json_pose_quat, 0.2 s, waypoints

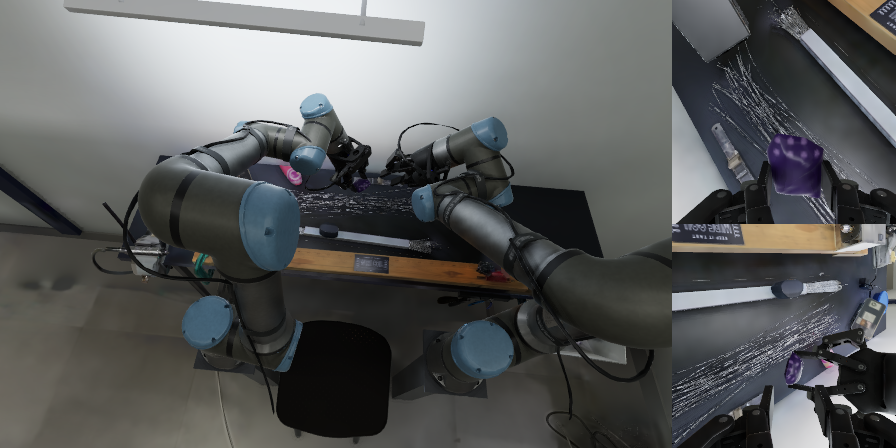R 440 -93 209, 11 63 -77, 14 76 64, 39. L 474 -10 124, -6 -42 -91, -78 58 -22, 46. Camera -176 13 1028, 48 3 -87, 9 -100 2
{"right": {"position": [0.440, -0.093, 0.209], "rotation": [0.029, 0.086, 0.936, 0.339], "gripper": 0.039}, "left": {"position": [0.474, -0.010, 0.124], "rotation": [0.119, 0.419, -0.882, 0.179], "gripper": 0.046}}

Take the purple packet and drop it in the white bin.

{"right": {"position": [0.440, -0.092, 0.209]}, "left": {"position": [0.457, -0.029, 0.144], "rotation": [0.210, 0.533, -0.791, 0.214], "gripper": 0.005}}
